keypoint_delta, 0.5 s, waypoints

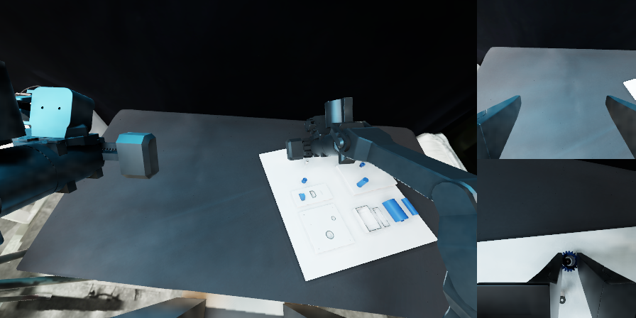R 228 493 363, -8 83 55, 99 0 14, 12. L -207 258 203, 6 64 77, 100 0 -7, 85. Camera 541, 0 84 55, 100 0 0

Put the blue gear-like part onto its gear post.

R500510500505499501493499499 L500500500504500500495500500
